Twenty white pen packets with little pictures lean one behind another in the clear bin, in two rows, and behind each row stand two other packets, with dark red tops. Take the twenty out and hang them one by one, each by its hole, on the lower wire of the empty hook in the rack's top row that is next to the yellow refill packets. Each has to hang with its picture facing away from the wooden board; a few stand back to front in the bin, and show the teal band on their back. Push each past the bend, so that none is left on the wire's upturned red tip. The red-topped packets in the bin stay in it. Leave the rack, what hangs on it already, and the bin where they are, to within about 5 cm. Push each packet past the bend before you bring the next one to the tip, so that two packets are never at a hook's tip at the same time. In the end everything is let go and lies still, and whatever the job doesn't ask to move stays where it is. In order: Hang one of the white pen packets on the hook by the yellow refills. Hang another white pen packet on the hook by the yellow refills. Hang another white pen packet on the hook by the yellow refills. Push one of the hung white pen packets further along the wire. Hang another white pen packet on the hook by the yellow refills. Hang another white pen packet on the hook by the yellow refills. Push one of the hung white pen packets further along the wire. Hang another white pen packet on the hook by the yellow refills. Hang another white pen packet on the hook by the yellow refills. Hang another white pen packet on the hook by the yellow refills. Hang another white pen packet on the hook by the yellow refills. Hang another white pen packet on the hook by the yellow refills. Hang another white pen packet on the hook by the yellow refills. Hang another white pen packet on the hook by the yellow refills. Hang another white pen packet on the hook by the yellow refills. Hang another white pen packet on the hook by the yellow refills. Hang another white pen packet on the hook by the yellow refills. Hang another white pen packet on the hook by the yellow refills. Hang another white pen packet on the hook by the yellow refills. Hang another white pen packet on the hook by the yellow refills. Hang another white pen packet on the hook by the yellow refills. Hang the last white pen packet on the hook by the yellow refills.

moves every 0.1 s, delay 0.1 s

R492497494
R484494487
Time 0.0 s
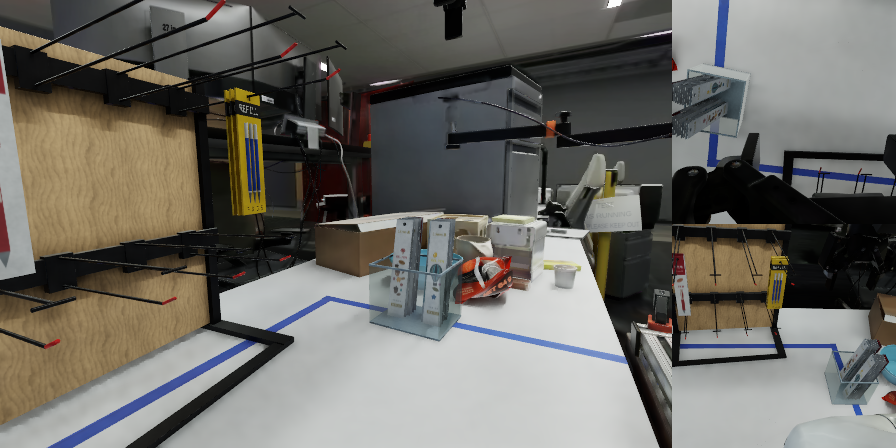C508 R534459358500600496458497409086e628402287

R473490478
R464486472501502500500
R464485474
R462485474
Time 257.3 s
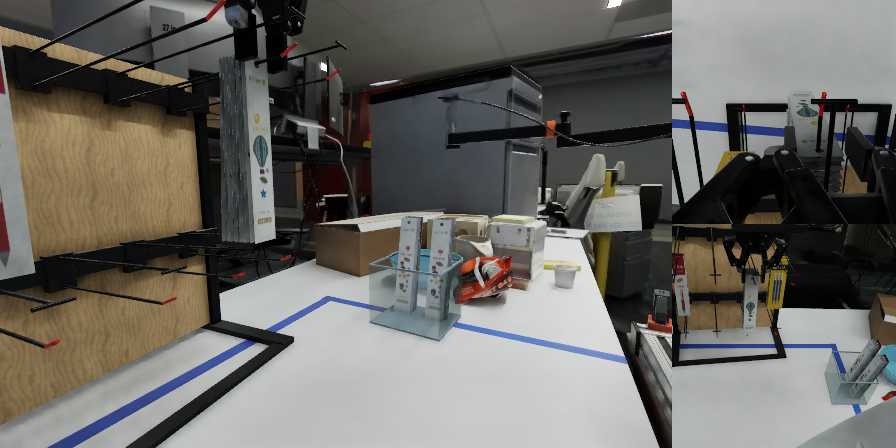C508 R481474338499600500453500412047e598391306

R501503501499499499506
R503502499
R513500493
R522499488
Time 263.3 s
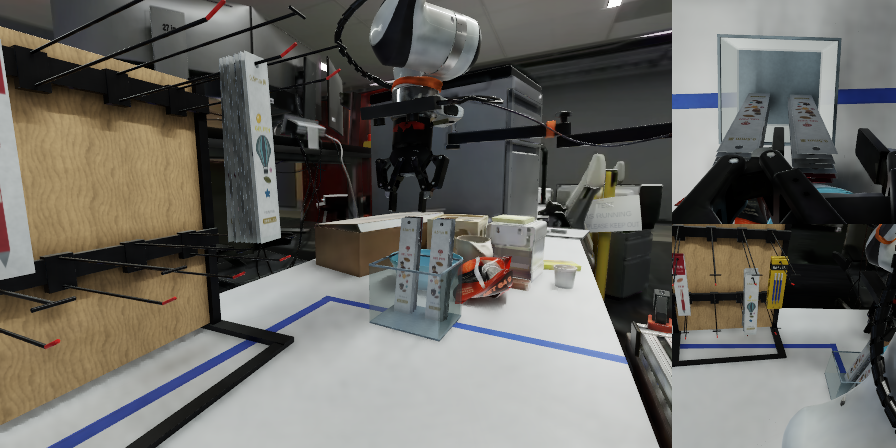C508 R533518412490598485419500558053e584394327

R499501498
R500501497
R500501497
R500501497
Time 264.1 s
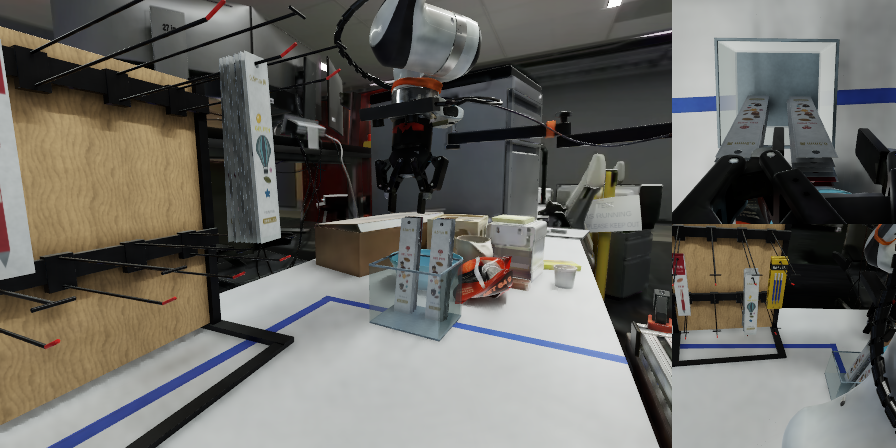C508 R532518411489598485420500559053e584394327

R500498499
R501498499
R501498499
hold
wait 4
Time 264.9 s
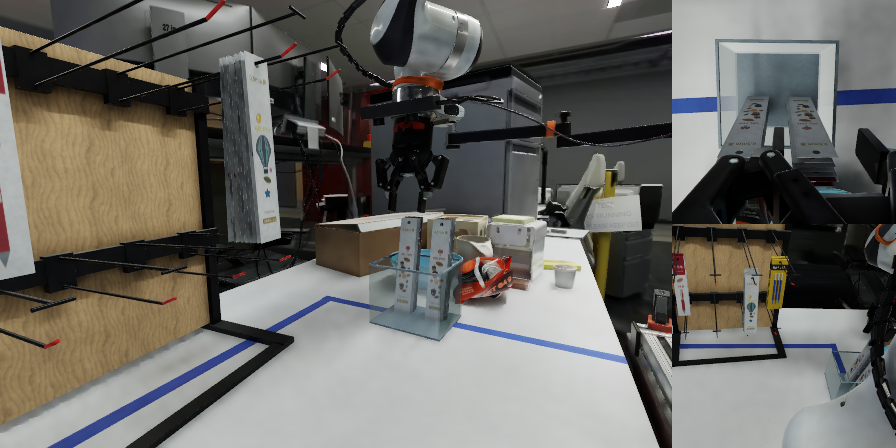C508 R532518411489598485420500560053e584394327

hold
R500506501
R500510501
R499513501
R499511502
R499512504
R500512506
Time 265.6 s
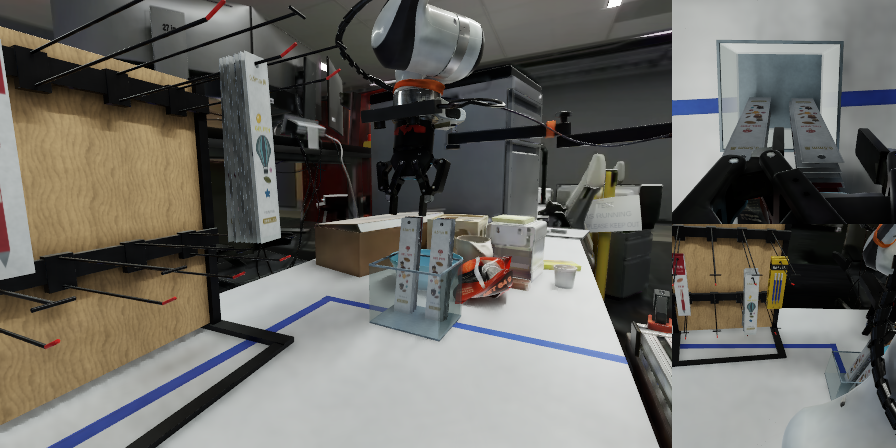C508 R533520410489598486420500560053e584394327

R500514507
R501515508
R500513507
R500510506
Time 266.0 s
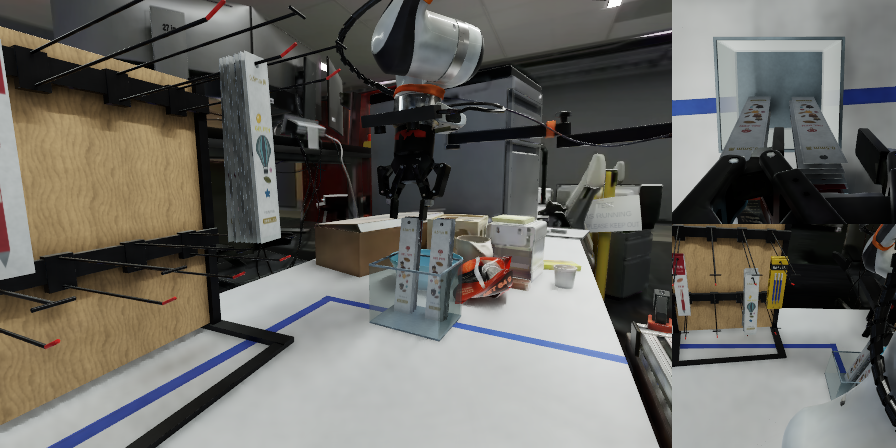C508 R533522411489598486421500561053e583394328

R499508505
R499506505
R499505505
R499505505
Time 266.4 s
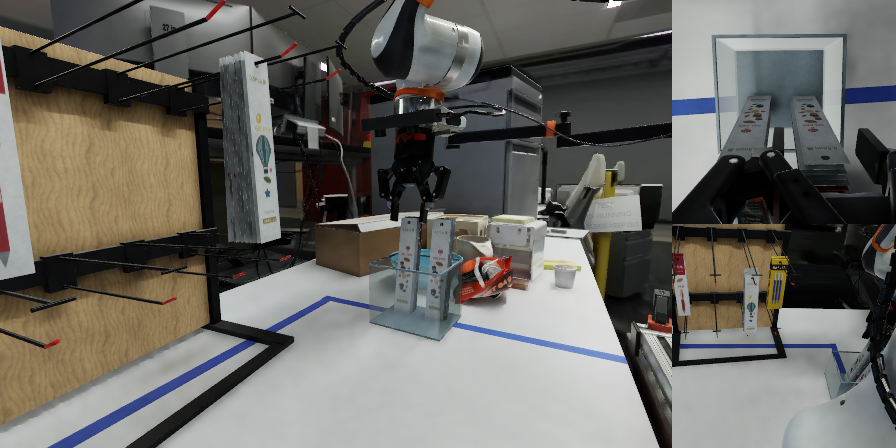C508 R533523411489598486421500561053e582394329

R499505505
R499504505
R499502504
R499499504
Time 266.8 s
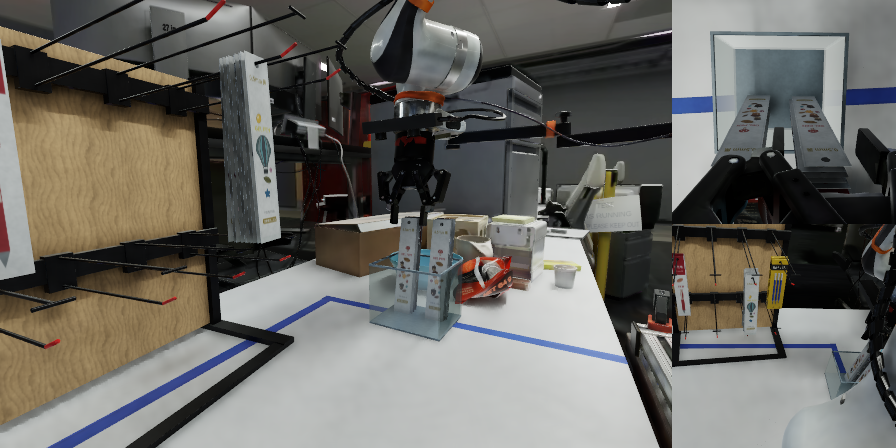C508 R533525412489598485420500559053e581395330

R499498503
R500498502
hold
hold
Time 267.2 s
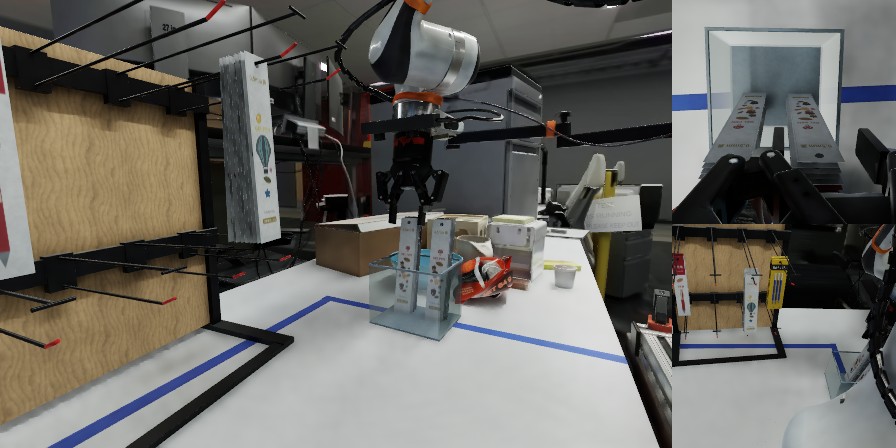C508 R533524413489598486419500559053e581395330

R501500498
R501500498
R501500498
R501500498
R500499498
R500499497
R500499497
R500499498
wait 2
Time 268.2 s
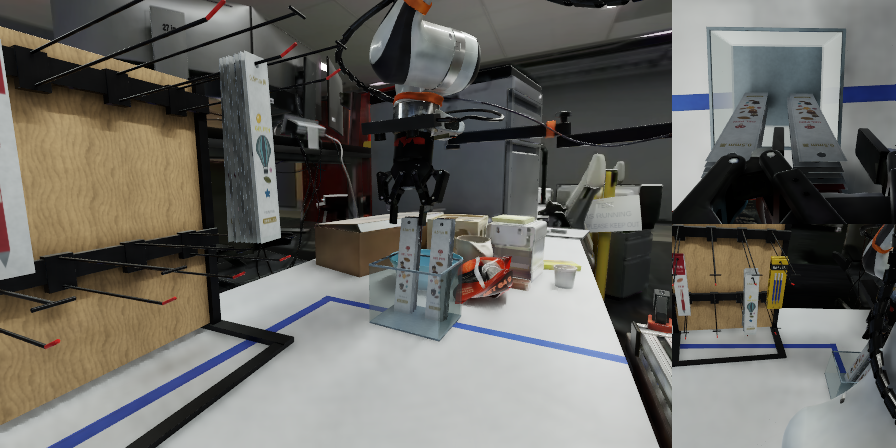C508 R533524413489598485420500559053e581395330

hold
R500500499500500500460
R500500500500500500460
R500500500500500500460
R500500500500500500460
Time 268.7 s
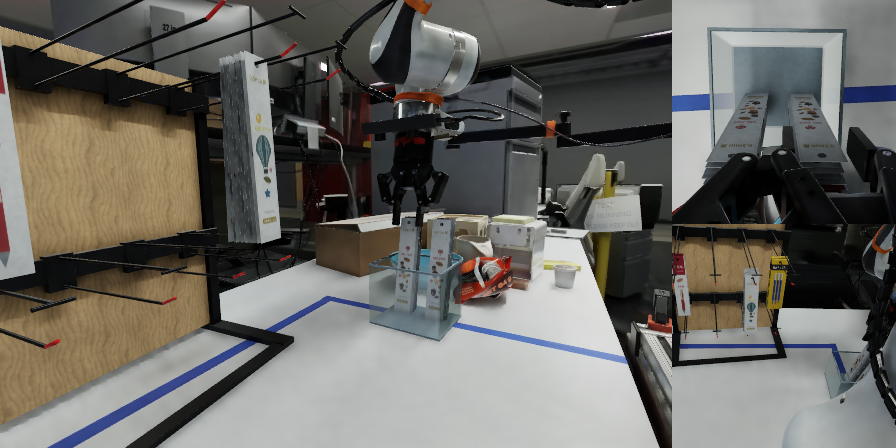C508 R533524413489598485420500559033e581395330

R500500500500500500467
R500500500500500500467
R500500500500500500467
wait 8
R500494499
R500488499
R500474499
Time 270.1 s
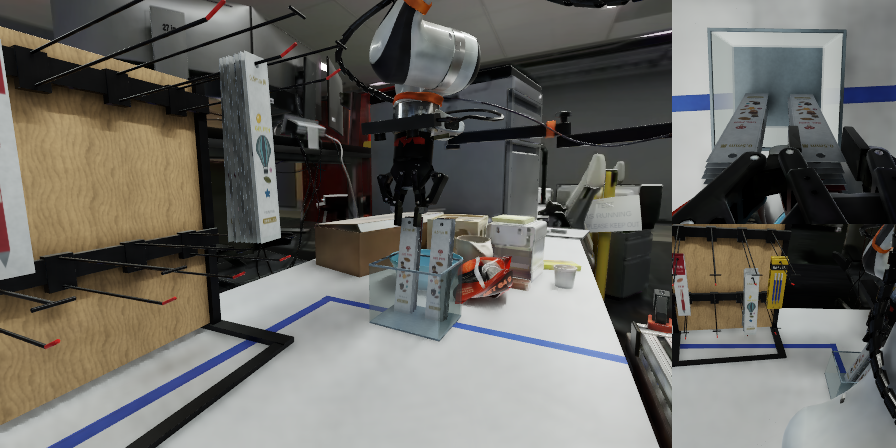C508 R533524412489598485420500559033e581395330

R500461499
R502445499
R504433500
R506427499502500498490
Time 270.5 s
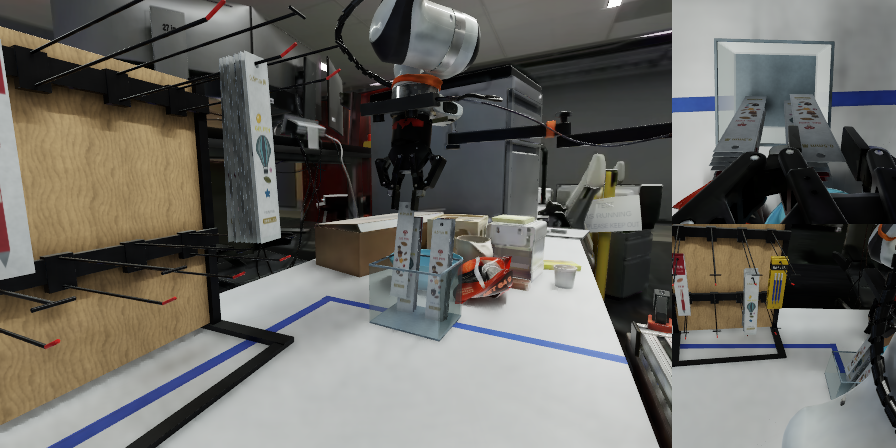C508 R532512412488598484419500558033e585393326

R508426497502498498490
R509437490503491497490
R510449483503485497490
R510463474504479496490
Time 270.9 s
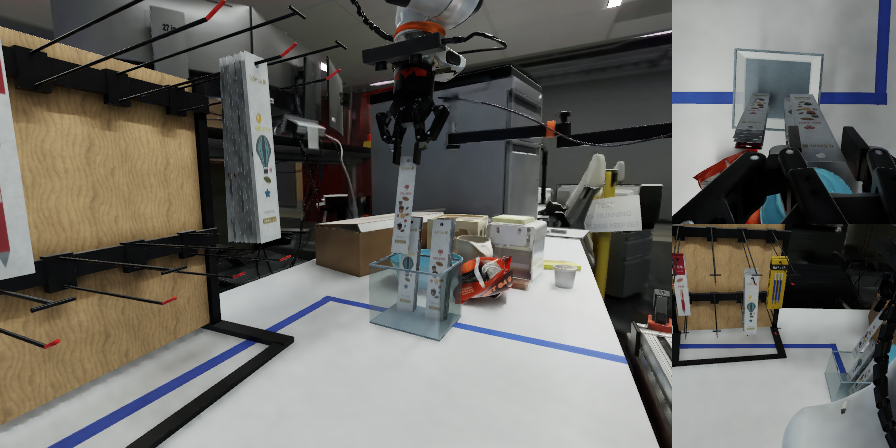C508 R533493411488598484416499554033e592392319

R510473468504476496490
R510481462505474497490
R511487457505473498490
R512491453505473498490
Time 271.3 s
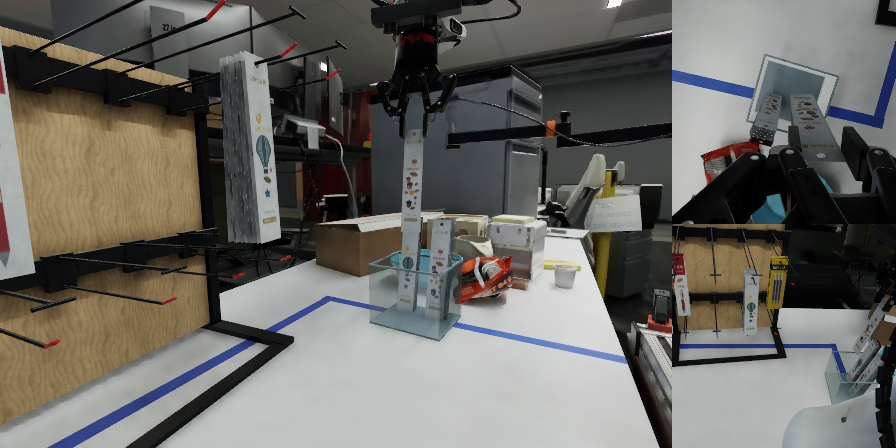C508 R534482401495599484404500529033e598391310

R512493451505473499490
R510493451505473499490
R508493451506473500490
R505493452506473500490
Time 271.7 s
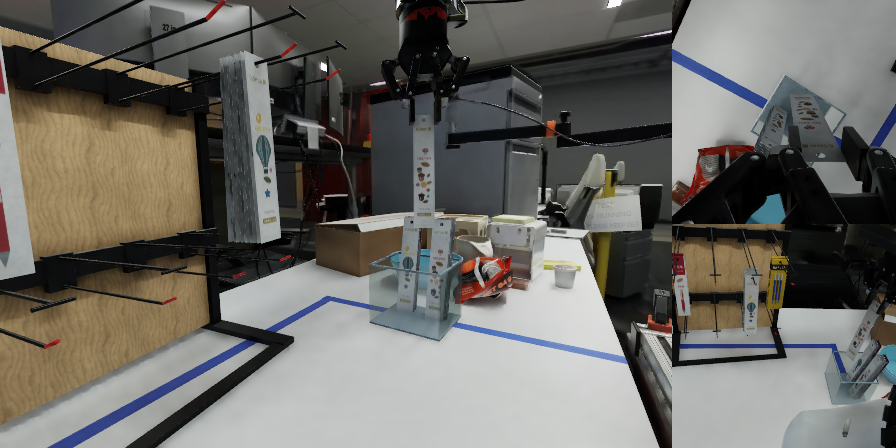C508 R536479387499599486400500502033e606393302

R502494452506473500490
R498495454506473501490
R495495455506472501490
R491496457506472501490
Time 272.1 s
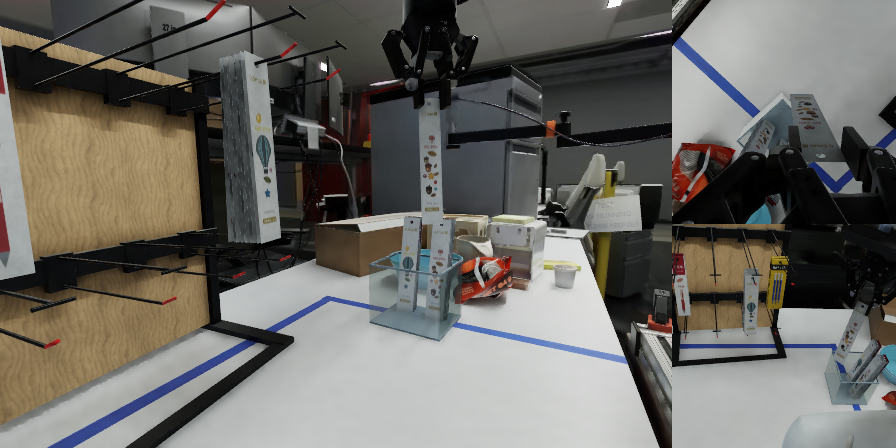C508 R534476375502599489402499479033e614395295

R489496459506472501490
R485496461505473501490
R482497463505473501490
R480497465505473502490
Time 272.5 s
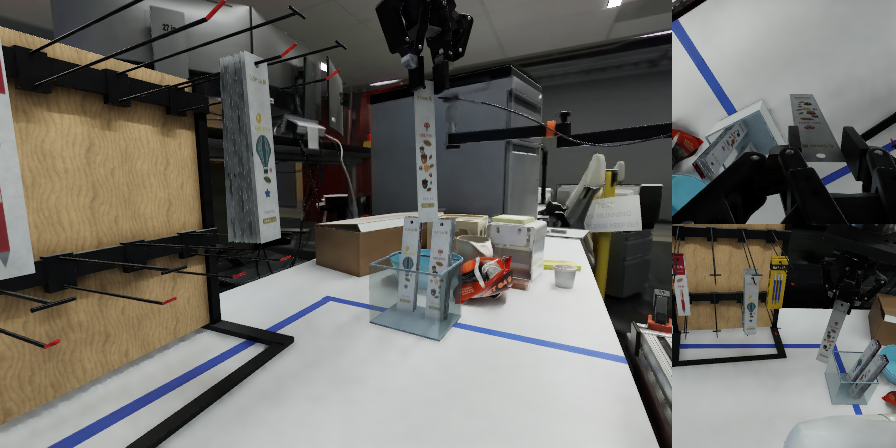C508 R529474362503600492412499452033e621397292

R478497466505473502490
R476497466504473502490
R475498466504473503490
R473498466503473503490
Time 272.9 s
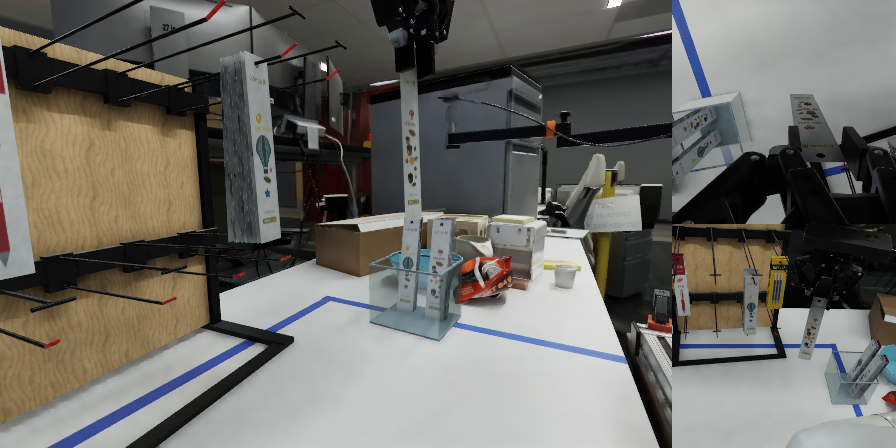C508 R522472351503600496428500430033e624398294

R471498466503473504490
R468498465502479505490
R466498465501485505490
R467498468501490504490
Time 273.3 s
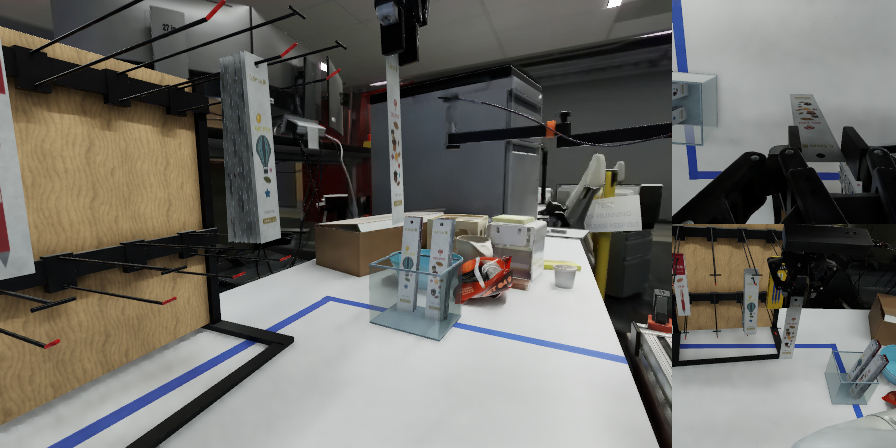C508 R516471339503600499447501415033e625398296

R473499480501494504490
R471501488501497503490
R470502493500499503490
R469502494
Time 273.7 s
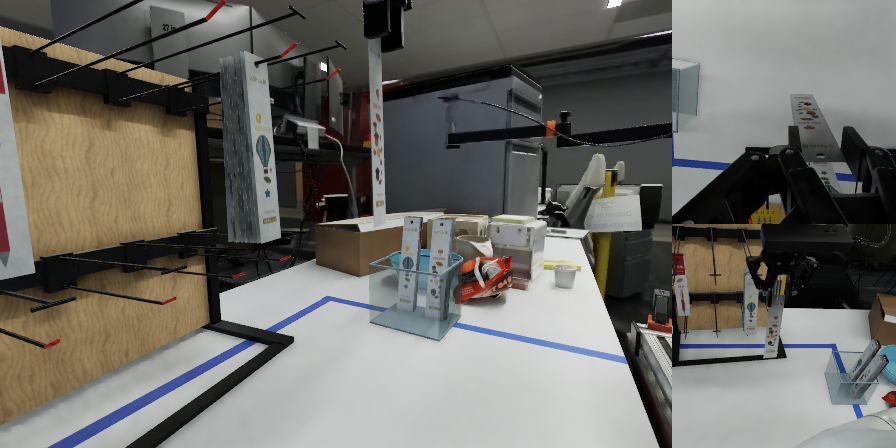C508 R510471332502600500454501411033e623398297

R469502494
R471502495
R474501495500502502490
R476501495500502503490
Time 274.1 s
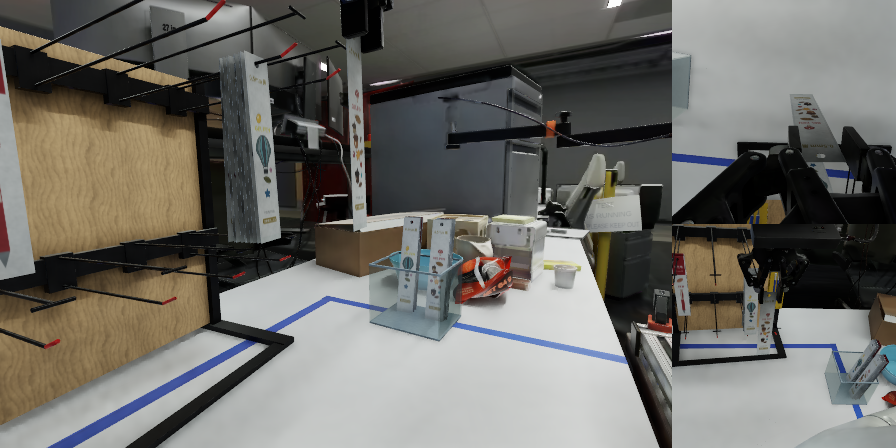C508 R505471331502600500455501411033e620396298

R477501495500502503490
R477501495501502503490
R479501496501502503490
R481501497501502503490
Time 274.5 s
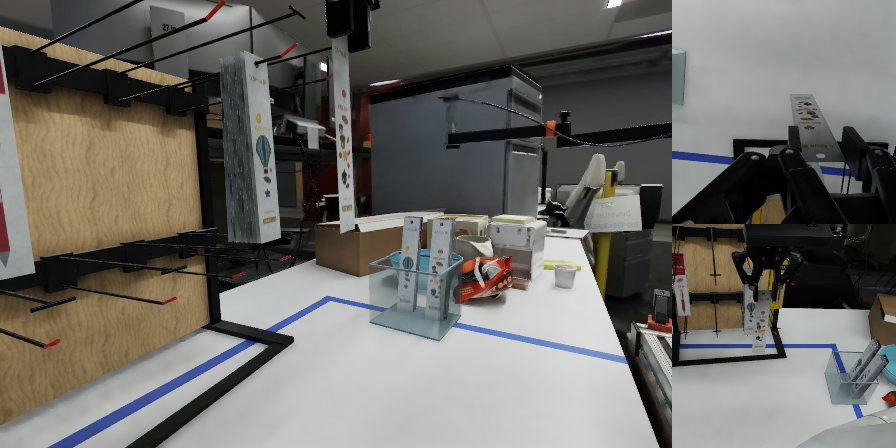C508 R503472330502600500455501411033e617395299

R484501498500502503490
R486501499500502503490
R487500499500502503490
R489501499
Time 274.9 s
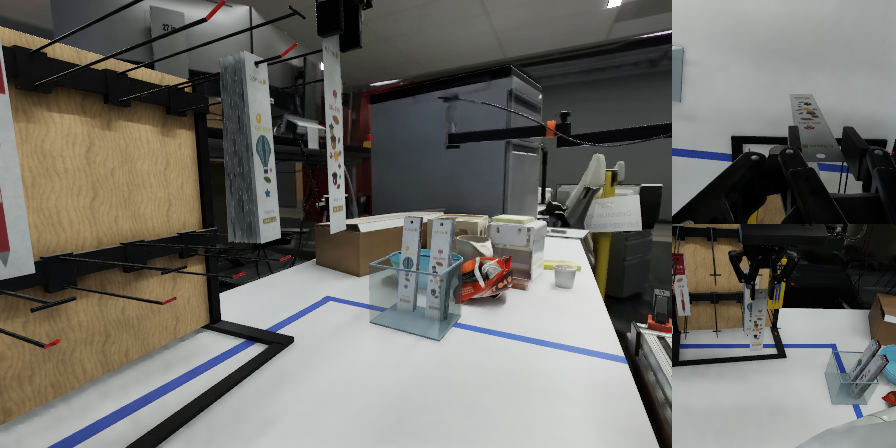C508 R501472329501600500455501411033e616395299

R493501500
R496500501
hold
hold
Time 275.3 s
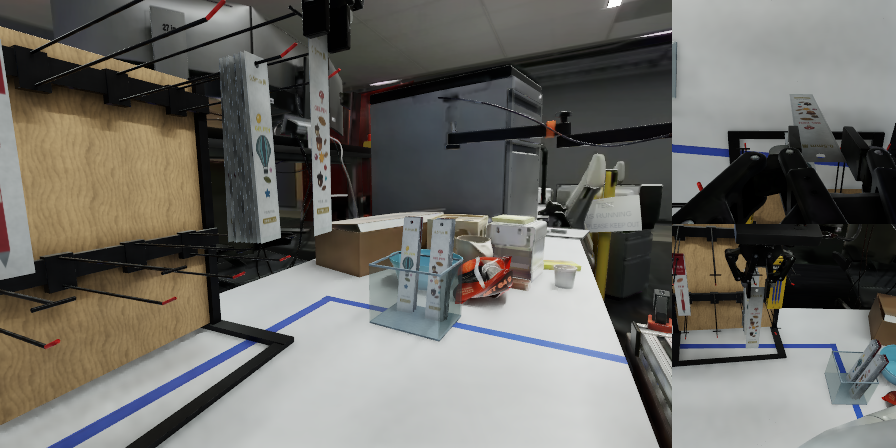C508 R498472329500600500454500411033e615394300

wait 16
R499500502
R495500504
R492500505
R489500507
R489501507
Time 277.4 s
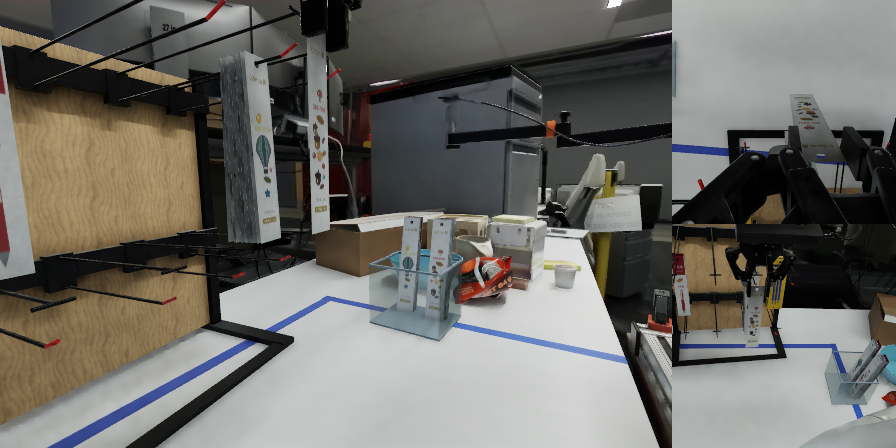C508 R498471329499600500454499411033e615394301

R488502508
R487502508
R487502508
R486501509
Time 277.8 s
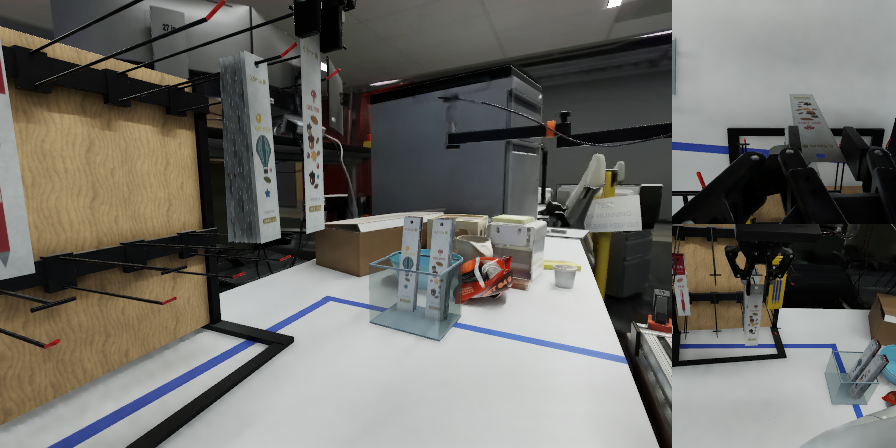C508 R496471330500600500454500411033e613394301

R486501509
R488501509
R489501508
R491502507
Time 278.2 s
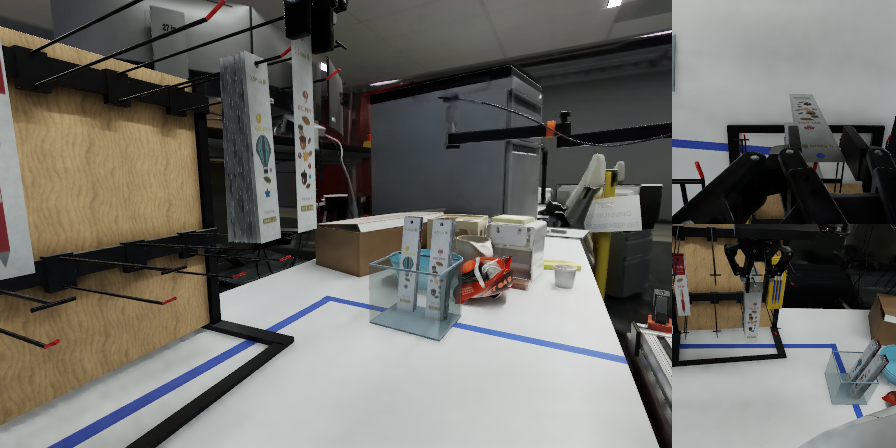C508 R494471331500600500453500412033e611393302

R492502506
R493502506
R494501506
R495501505
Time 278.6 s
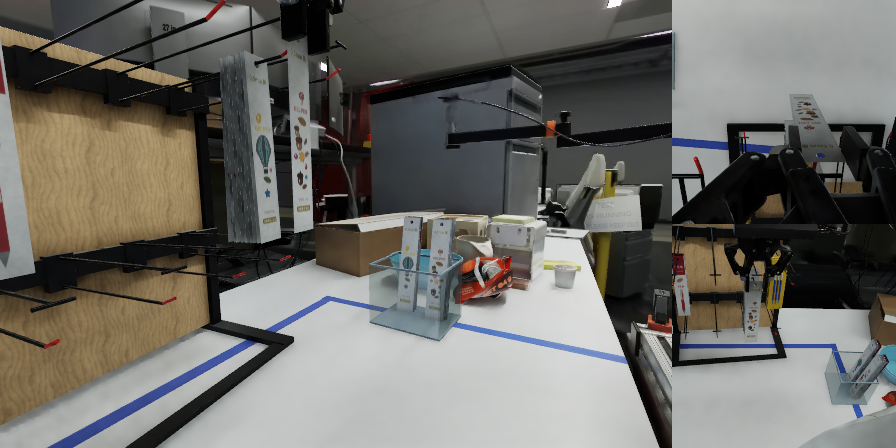C508 R493472331500600500453500412033e610393302

R496501504
R497500503
R498499501
hold
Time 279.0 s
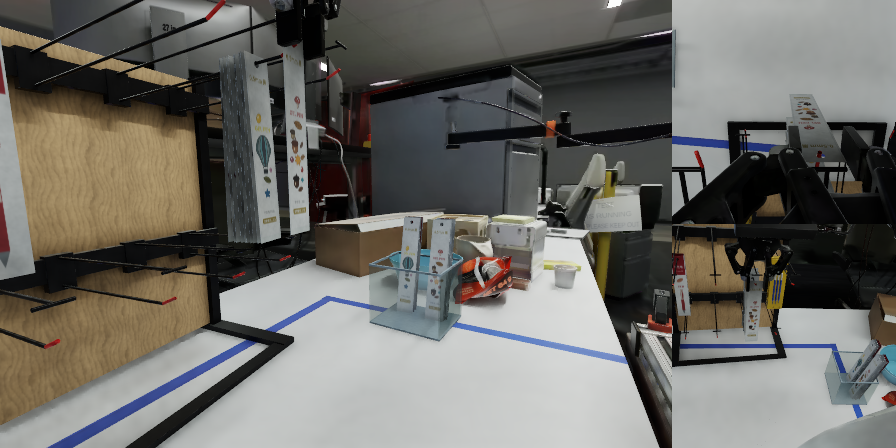C508 R492472332500600500454500411033e608393303

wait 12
R495503503
R489507506
R480507510
R471507515
R467506518
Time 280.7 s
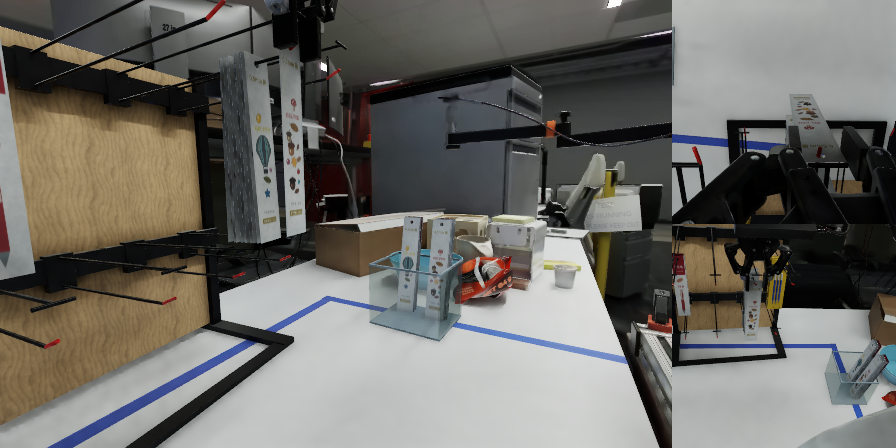C508 R490473333500600500454500411033e606392303

R465505520
R471503517
R481502512
R489502507
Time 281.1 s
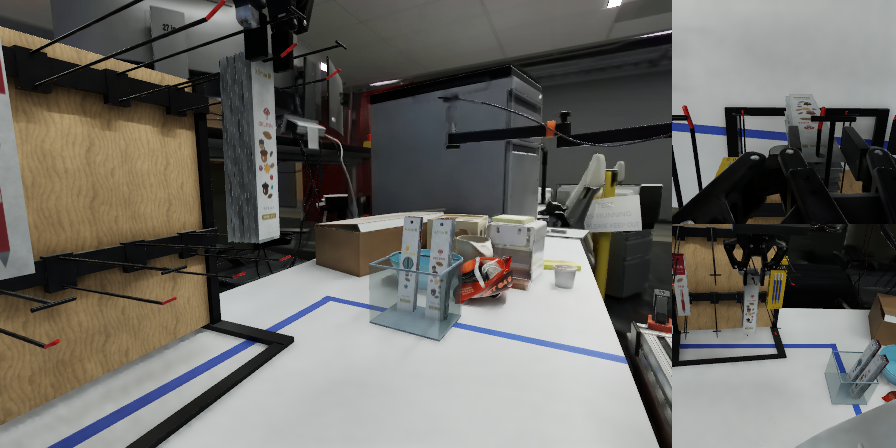C508 R483474337499600500454499411033e600391305

R494502505
R496502504500500499520
R497502504500500499520
R497502503500500499520
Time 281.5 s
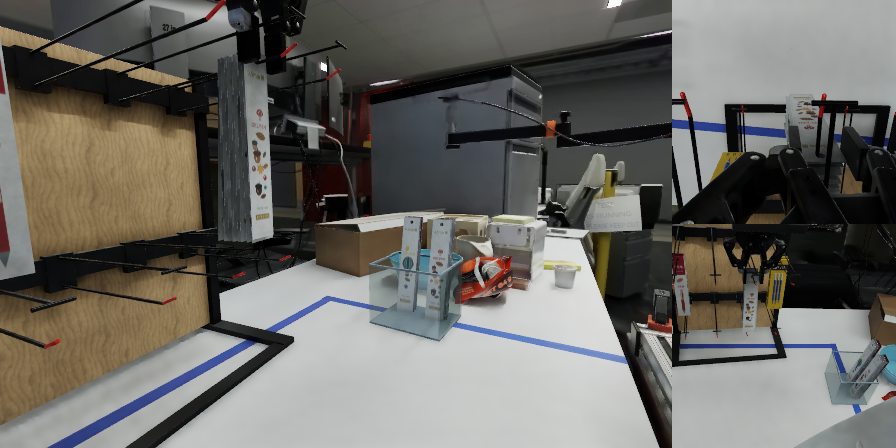C508 R482474337499600500454500411036e598391306

R499504502500500499514
R503508500499500498505
R505509500
R514507494
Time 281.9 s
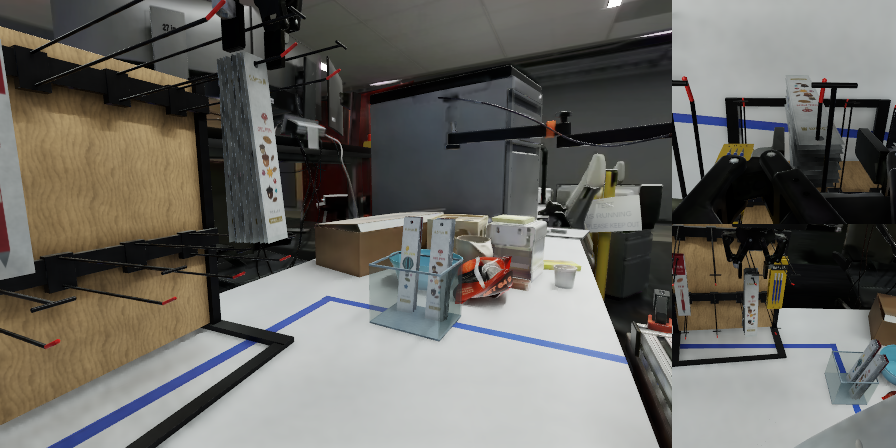C508 R480473338498600501454500411053e597391306

R523503488
R536500481
R548498475
R550496473
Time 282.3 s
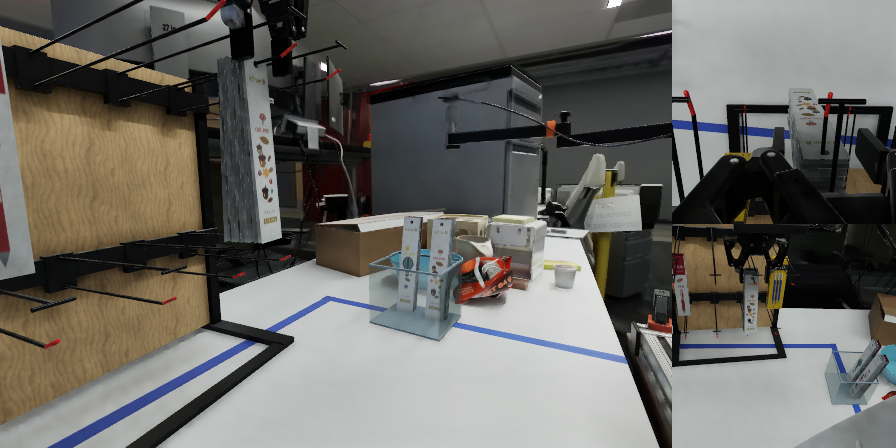C508 R485474337500600500454500411053e600392305

R555497473500505500500
R558499474499510500500
R554501476499512500500
R555505483498516500500
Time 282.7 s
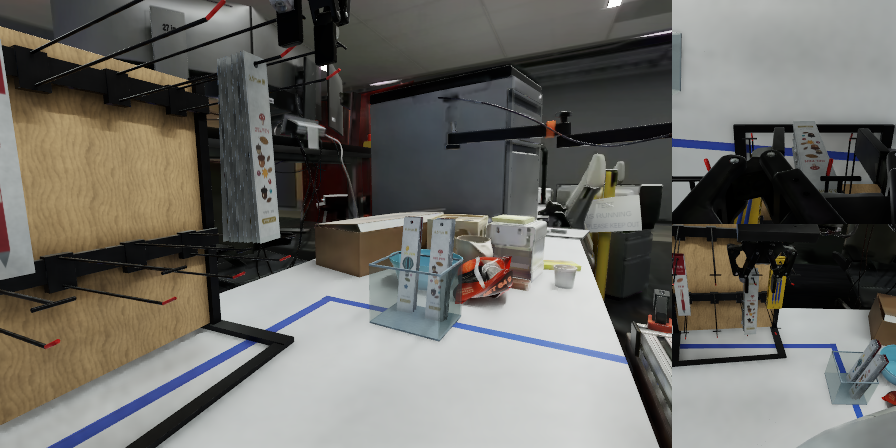C508 R496473333501600501451501413053e610393302

R557507489498520499500
R549508493497519499500
R547511501497521500500
R546513508497523500500
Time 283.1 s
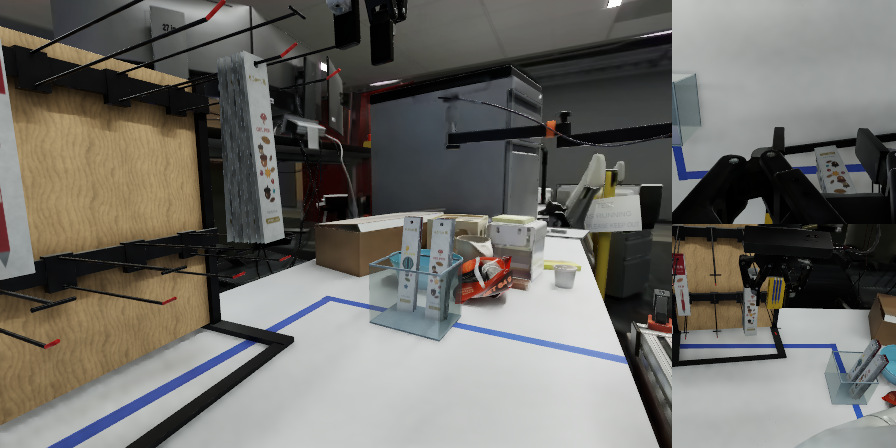C508 R509475333503600500437502422053e621397297

R540513508497520500500
R539514512496521500500
R539515516496523500500
R534513513497520500500
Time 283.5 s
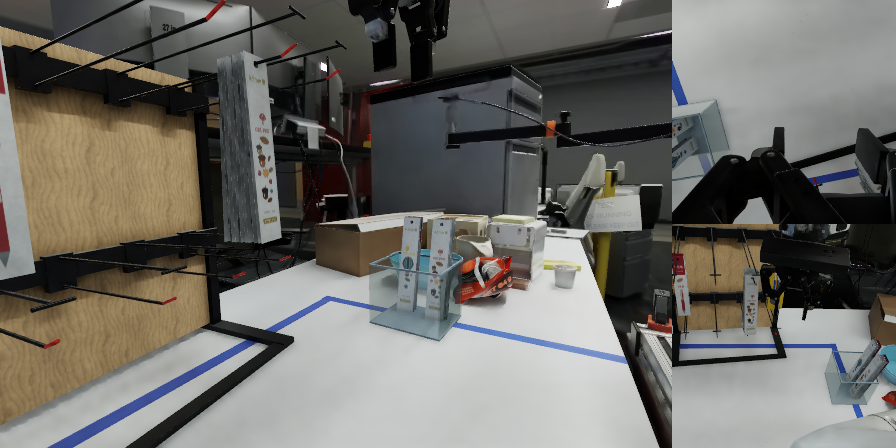C508 R519478339503600498423501436053e626399293

R533515517497521500500
R533515520497522499500
R529514518498520499500
R528515523498521499500
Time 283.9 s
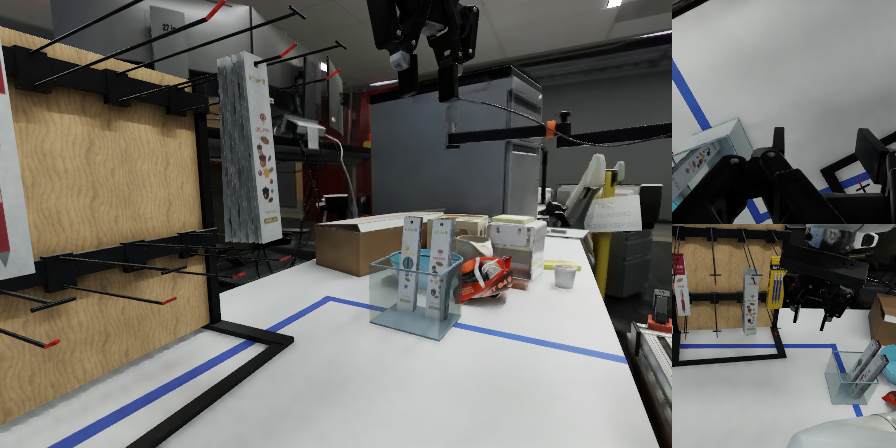C508 R526481346504600495414500449053e627400290

R526516527498522500500
R521515524499519500500
R519516528499520500500
R516518532499522500500
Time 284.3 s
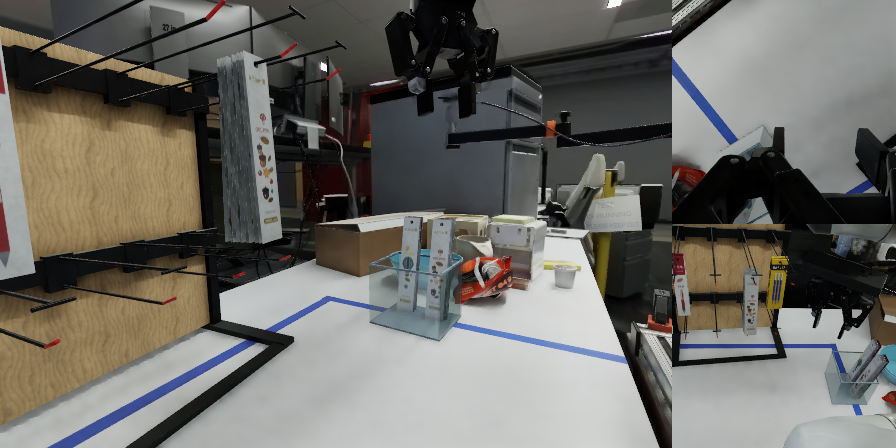C508 R533485354503600491406500466053e625400288

R513517528499519500500
R511519532499521500500
R510519535499522499500
R508516530499519499500
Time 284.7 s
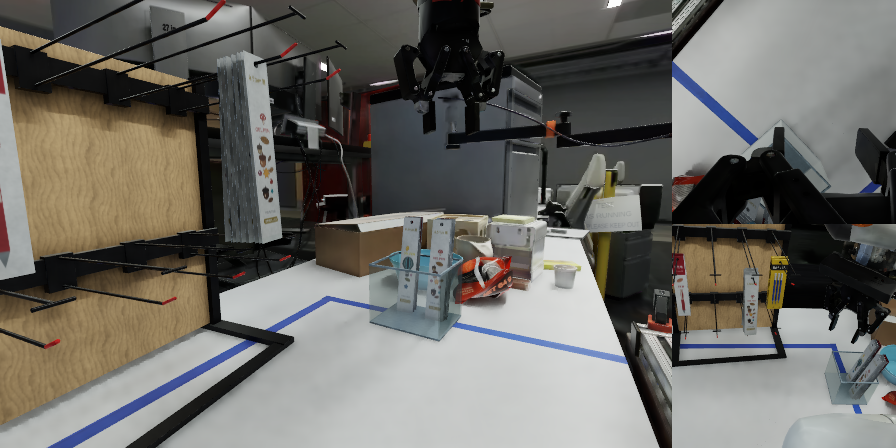C508 R538489365501599489401499487053e620398289

R507515534498520499500
R505514538498522499500
R503511534498520500500
R503513537498521500500
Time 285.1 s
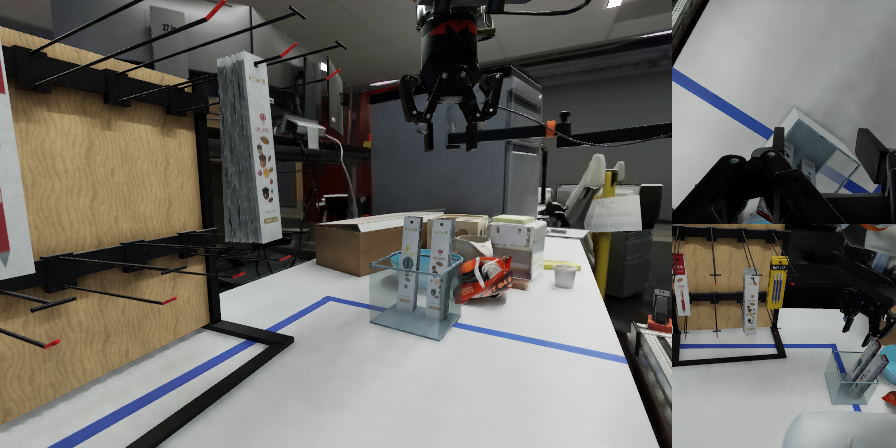C508 R541494375499599488400500505053e614395293

R502514539497522500500
R500512533497520500500
R500516534497521501500
R498520535497523502500
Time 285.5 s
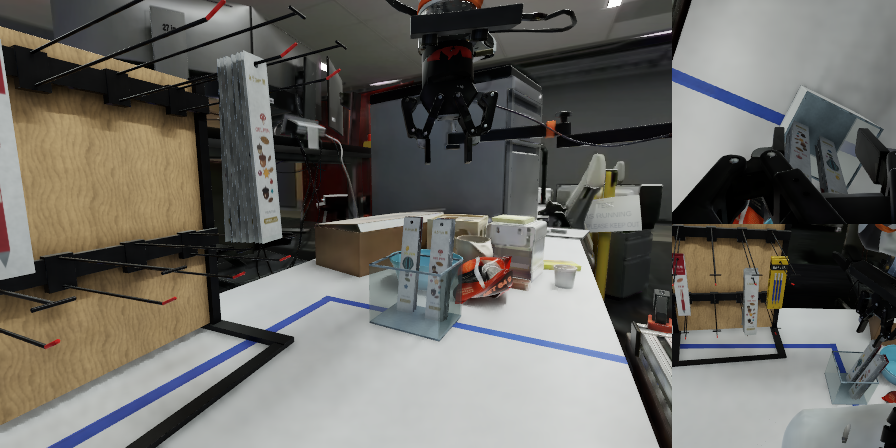C508 R543498386498599487403501522053e608393300

R497518529497520502500
R498523527497521502500
R498526525497521502500
R498526522497521502500
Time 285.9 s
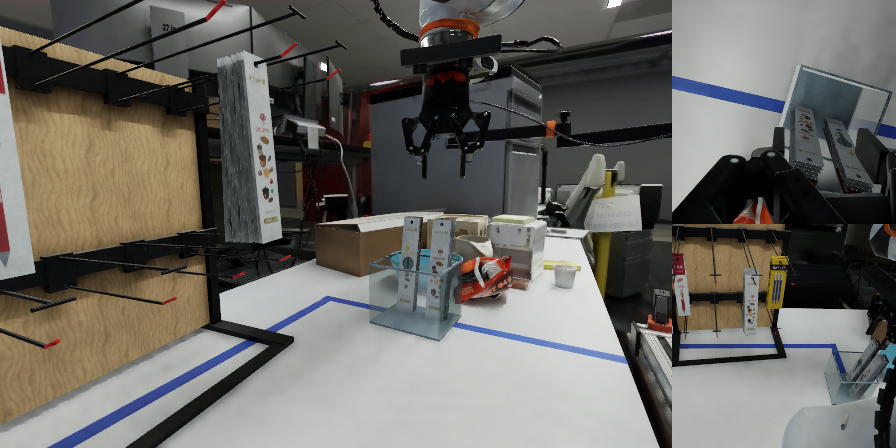C508 R544504395494599486408500540053e601392307

R498525516497518502500
R497522511497514502500
R496519507498511502500
R496515505499510502500
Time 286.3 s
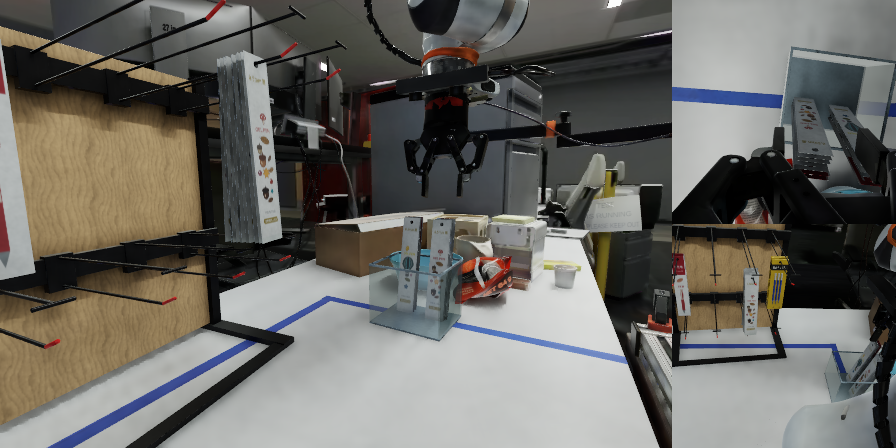C508 R546511400492599485413501550053e597391313

R496512504499509502500
R496509502499508502500
R496508501499507502500
R496508501499507502500
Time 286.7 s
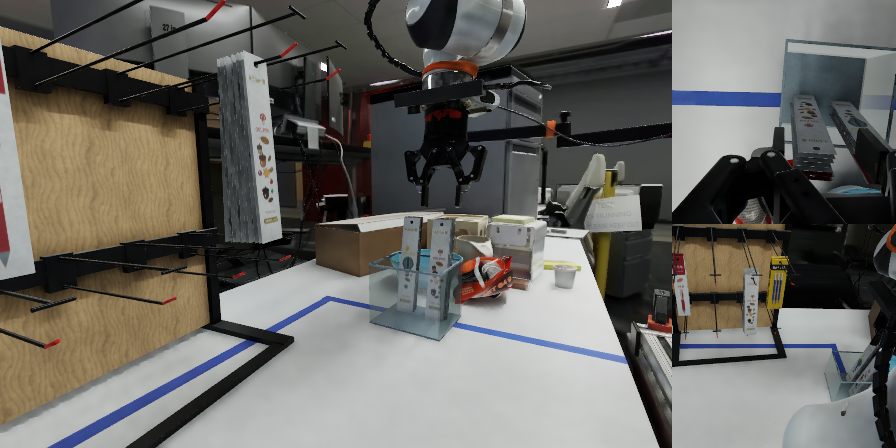C508 R546516402492598485416501554053e594391316

R496508501499507502500
R496507500499507502500
R496504499499506502500
R496502498499505502500
